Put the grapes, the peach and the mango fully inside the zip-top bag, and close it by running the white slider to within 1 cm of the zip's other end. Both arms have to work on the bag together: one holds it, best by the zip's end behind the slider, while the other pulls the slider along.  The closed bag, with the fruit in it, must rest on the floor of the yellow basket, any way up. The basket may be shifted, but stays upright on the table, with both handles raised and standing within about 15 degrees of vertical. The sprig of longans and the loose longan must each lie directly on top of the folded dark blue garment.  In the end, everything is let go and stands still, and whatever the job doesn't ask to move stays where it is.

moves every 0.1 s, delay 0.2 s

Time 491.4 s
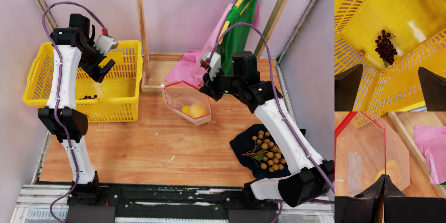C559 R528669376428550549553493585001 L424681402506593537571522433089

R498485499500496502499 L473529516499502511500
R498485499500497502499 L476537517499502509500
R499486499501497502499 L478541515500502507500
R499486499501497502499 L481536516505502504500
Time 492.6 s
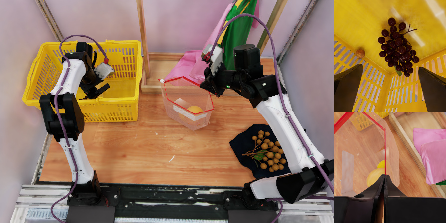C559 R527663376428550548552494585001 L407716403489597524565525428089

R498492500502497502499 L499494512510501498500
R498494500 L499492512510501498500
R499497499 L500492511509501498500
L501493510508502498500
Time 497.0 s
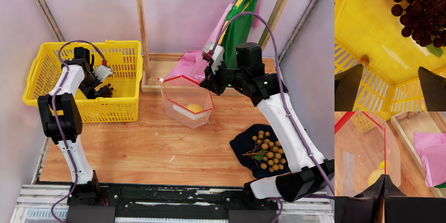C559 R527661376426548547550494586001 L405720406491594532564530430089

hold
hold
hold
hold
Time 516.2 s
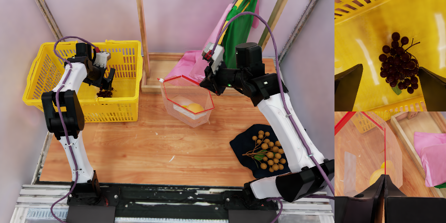C559 R527661376426548547550494586001 L421722417512588545594505465089

L495532507498501512500
L492534508497500508500
L493535508497500505500
L495532508498500504500
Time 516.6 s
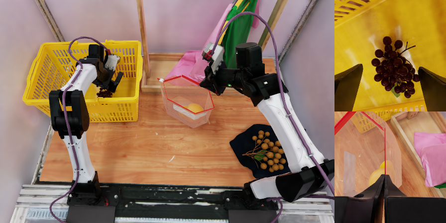C559 R527661376426548547550494586001 L424725418502590545591517462089

L496529507498501503500
L496527506
L496528506
L496530505
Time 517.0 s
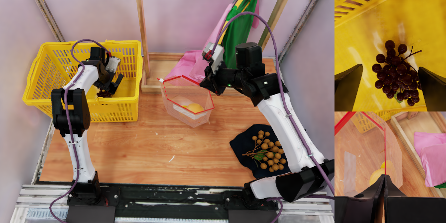C559 R527661376426548547550494586001 L423729419500590544591519462089

L497530504
L498526503
L498523503
L498521503
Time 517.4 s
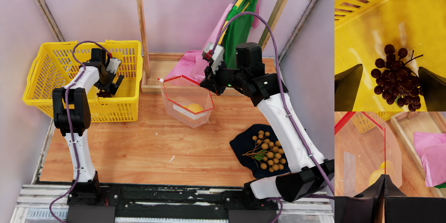C559 R527661376426548547550493586001 L423732419500590544590519462089

L498520503
L498520502
L498520502
L498519501
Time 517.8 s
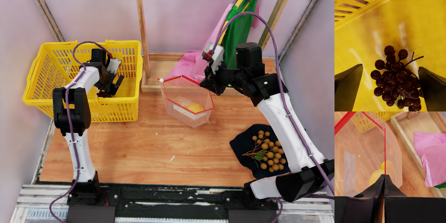C559 R527661376426548547550493586001 L423732420500590544590520462089

L499512501
L499503501
L500497502
L500497502
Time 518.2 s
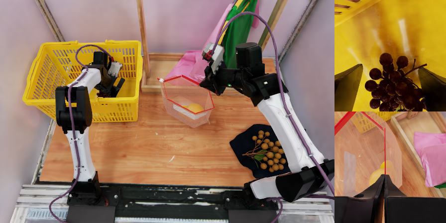C559 R527661376426548547550493586001 L423738419499591541590519460089

L500497502
L500497501
L500497500
L500498500
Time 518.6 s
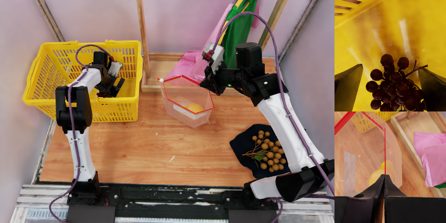C559 R527661376426548547550493586001 L423738420499591542590520460089

L500498500
L501498500
L500498500
L500498500
L500498500
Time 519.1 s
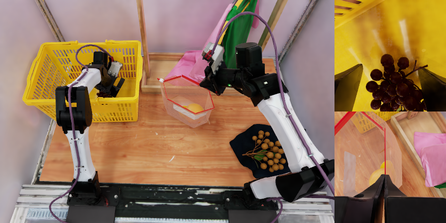C559 R527661376426548547550493586001 L423738420499591542590520460089

L500498500
L500498500
L500498500
L500498500
L500498500
L500498500
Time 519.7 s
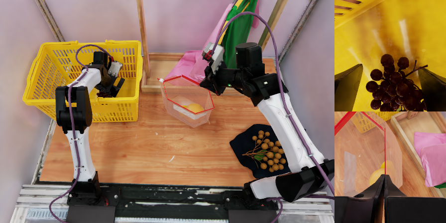C559 R527661376426548547550493586001 L423738420499591542590520460089

L500498500
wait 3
L500498500
L500498500
hold
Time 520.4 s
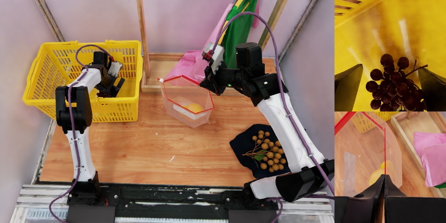C559 R527661376426548547550493586001 L423738420499591542590520460089

L500498501
L500498501
L500498501
L500498501
L500498501
L500498501
L500498501
L500498501
L500498501
L500498501
L500498501501500500495
L500498501501500500495
L500498501501500500494
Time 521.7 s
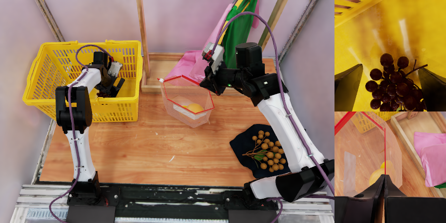C559 R527661376426548547550493586001 L423738420499591542590520460088

L500498501501500500494
L500499501501500500495
L500499501501500500494
L500500500500500500494
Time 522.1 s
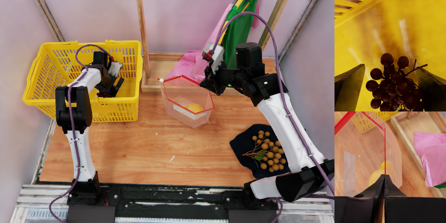C559 R527661376426548547550493586001 L423737420499591542590520460080

L500501500500500500494
L500502500500500500494
L500501500500500500494
L500501500500500500494
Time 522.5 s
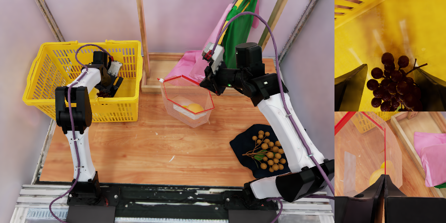C559 R527661376426548547550493586001 L423737420499591542590520460073

L500501500500500500494
L500502500500500500494
L500501500500500500494
L500502500500500500494
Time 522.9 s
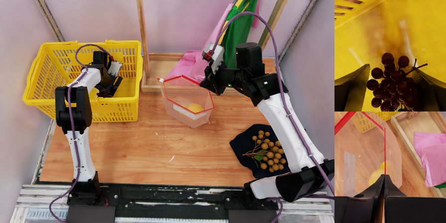C559 R527661376426548547550493586001 L423737420499591542590520460065

L500502499499500500494
L500502499499500500494
L500502498499500500494
L500502498499500500494
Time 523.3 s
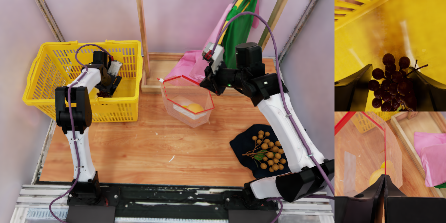C559 R527661376426548547550493586001 L422737420498590543590520461057

L500502498499500500494
L500502498499500500494
L500502498499500500494
L501502498499500500494
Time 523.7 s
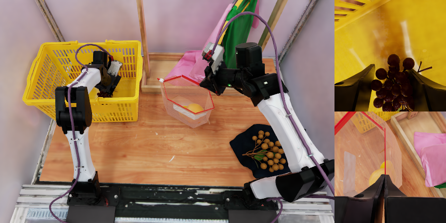C559 R527661376426548547550493586001 L422737420498590543590521461050

L501502498499500499494
L501502498499500499494
L501502498499500499494
L501502497499500499494
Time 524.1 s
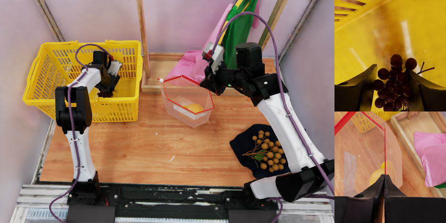C559 R527661376426548547550493586001 L422737421498590543590521461044

L501502498499500499495
L501502498499500499507
L501502498
L501502498
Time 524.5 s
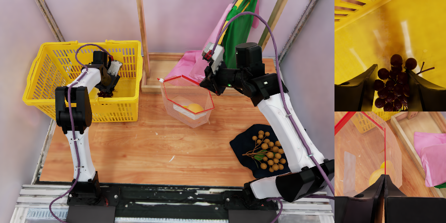C559 R527661376426548547550493586001 L422737421498590543590521461042

L501502498
L501502498
L501502498
L501502498
L501502498
L501502498
L501502498
L501502498
L501502498
L501502498
L501502498
L501502498
L500502498
L500502498
L500501498
L500501498
L501501498
L500501498
L500501498
L500501498
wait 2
L499495496500507500500
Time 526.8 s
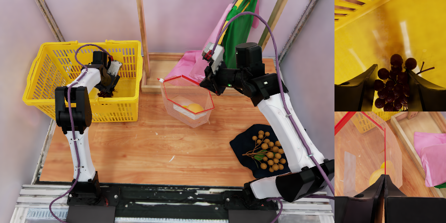C559 R527661376426548547550493586001 L422737420498590543590520461042

L499489494500514500500
L498488491500522500500
L495487494502526501500
L492486498505526502500
L491486503507526503500
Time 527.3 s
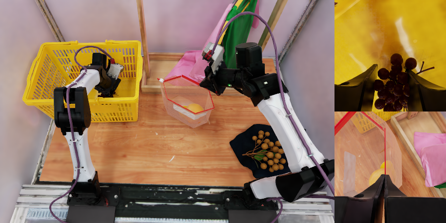C559 R527661376426548547550493586001 L424738416506592539586515451042

L492486508508521503500
L493488511509517503500
L493490513509514503500
L491492513509512504500
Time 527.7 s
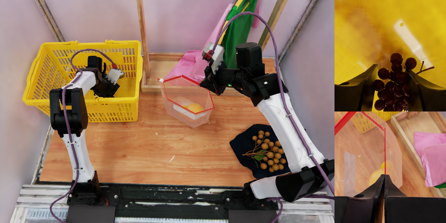C559 R527661376426548547550493586001 L424738411517592534573511433042

L490492515509508504500
L489491515509505504500
L489489516508503504500
L488489515508502504500
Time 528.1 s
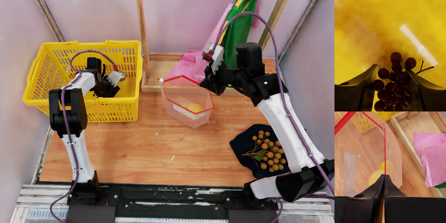C559 R527661376426548547550493586001 L425739411521592534568512427042

L488489515507502504500
L488489515508502504500
L489489515507501504500
L493489515507501504500
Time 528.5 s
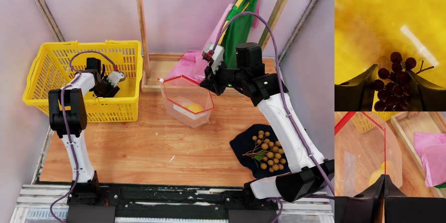C559 R527661376426548547550493586001 L424739411521592534567512426042

L498490513506501503500
L500491511505500502500
L501491509504500501500
L502492507
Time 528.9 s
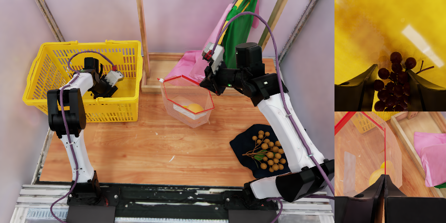C559 R527661376426548547550493586001 L421738413518591537565517426042

L502493505
L502494504
L501495504
L501496503
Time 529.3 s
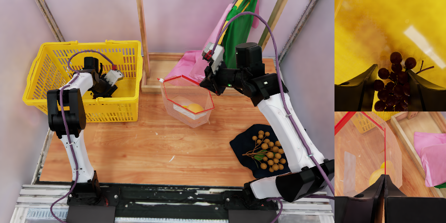C559 R527661376426548547550493586001 L421738413518591538565518427042

L501498502
hold
L502501499
L502501499
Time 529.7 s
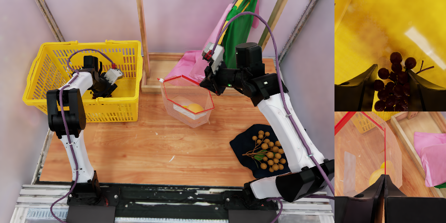C559 R527661376426548547550493586001 L421736415518590540565520427042

L501501499
L501501499
L501501499
L501501499
hold
L501501499499500499532
L501501499499500499532
L501501499499500499524
L501502497
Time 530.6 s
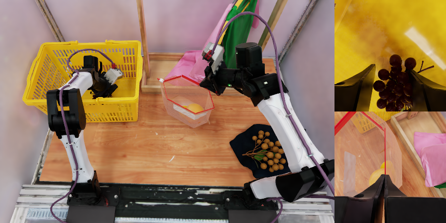C559 R527661376426548547550493586001 L421736415518590540566520427072

L501503497
L501503497
L501503497
L500503497494499506500
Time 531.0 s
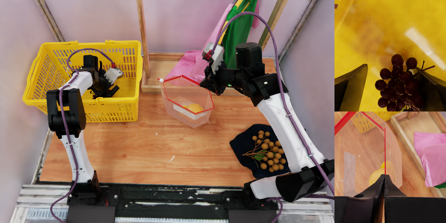C559 R527661376426548547550493586001 L421736415518590540566520427073

L499503496489498512500
L497503495485497518500
L495512490480496521500
L491523480475495523500
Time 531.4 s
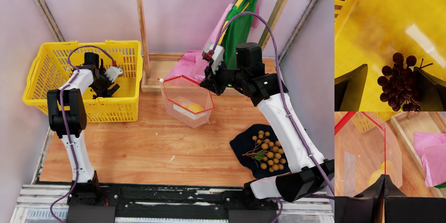C559 R527661376426548547550493586001 L422732416514591539565521427073

L486526476473494525500
L486523477478495520500
L486519479484496514500
L487516480488497509500
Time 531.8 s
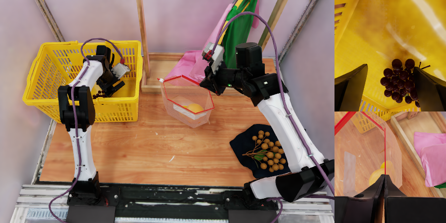C559 R527661376426548547550493586001 L423732417497597526562522425073

L488513486492497506500
L490513491494498505500
L492513494495498504500
L493513495496499504500
